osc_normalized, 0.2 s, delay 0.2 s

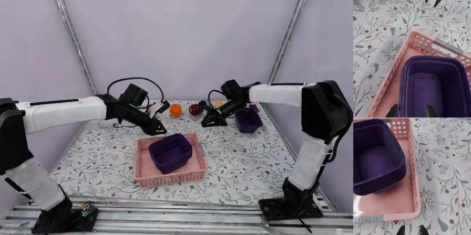R 316 -130 153, -1 79 -62, 100 3 2, 13. L 269 56 173, 19 -68 -71, -87 -45 20, 28. Camera -225 11 638, 78 -3 -63, -5 -100 -2

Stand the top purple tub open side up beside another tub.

[-0.045, 0.068, -0.018, 0.029, 0.006, 0.153, 0.72, 0.000, -0.007, -0.054, -0.002, -0.003, -0.011, 0.38]
